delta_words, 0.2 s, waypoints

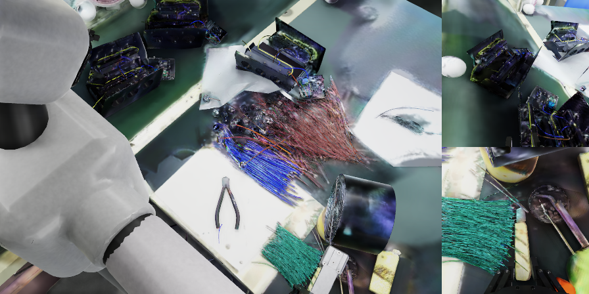R 208 960 160, 27 87 42, 84 0 -54, 23. L -368 828 840, 72 63 30, 53 -21 -82, 30. Camera 973, 0 87 49, 100 0 0

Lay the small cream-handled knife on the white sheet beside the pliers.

R left 1 up 5 near 2 tipaway 0 close 23 L right 0 open 1
